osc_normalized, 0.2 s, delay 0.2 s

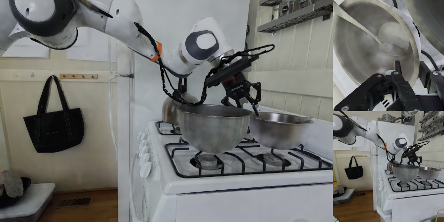R 562 -645 142, 10 -51 -85, 6 86 -51, 30. Camera -108 -661 251, 88 44 -17, 45 -89 4

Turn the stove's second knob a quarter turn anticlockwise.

[-0.020, 0.136, 0.203, -0.016, 0.068, 0.044, 0.31]
